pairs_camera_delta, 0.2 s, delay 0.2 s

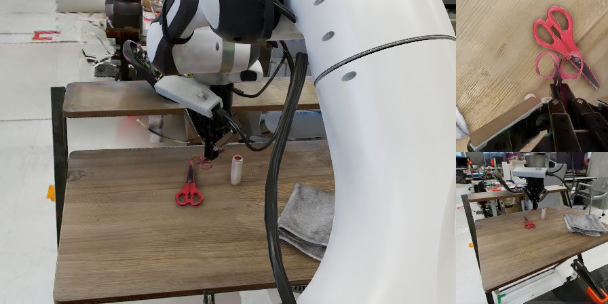R -33 1 1136, -5 84 53, -76 -38 53, 7. Camera 704, 5 -84 -54

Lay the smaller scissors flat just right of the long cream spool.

position x=+60 y=-22 z=+8 rotation rx=+1.1 ry=-8.9 rz=-5.7 grip=-7
